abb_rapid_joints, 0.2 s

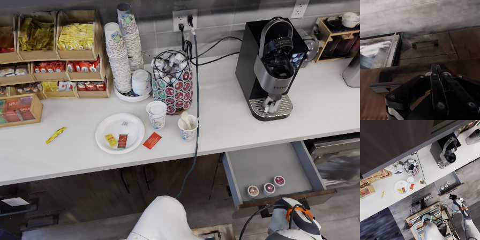R joints -125 58 35 -125 10 175 -107, 111 -516 -117, 48 -7 -87, 13 99 -1, 0. Camera -147 -64 1078, 58 -6 -81, -12 -99 -1
MoveAbsJ [-125.2,57.7,35.0,-124.9,9.6,174.5,-106.5], vmax, fine, tool0;
g_MoveTo 0.0;

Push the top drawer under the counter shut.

MoveAbsJ [-125.6,59.8,35.1,-124.2,9.2,174.2,-107.4], vmax, fine, tool0;
